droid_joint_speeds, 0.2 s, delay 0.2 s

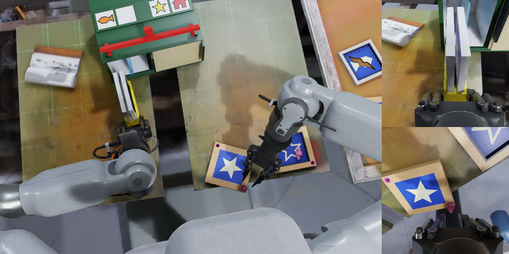R joints 39 16 -86 121 -152 -8 78, 198 -172 64, -45 37 -81, -65 -76 1, 29. L joints -6 -43 66 -128 -111 -3 -86, 439 117 30, 68 6 -73, 9 -100 1, 41. Camera 112 5 1153, 24 -4 -97, -18 -98 0

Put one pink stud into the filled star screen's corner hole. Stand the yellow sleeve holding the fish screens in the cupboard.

[0.00, 0.00, 0.00, 0.00, 0.00, 0.00, 0.00, 0.67, -0.16, -0.01, 0.14, 0.04, -0.08, -0.07, 0.08, 1.00]
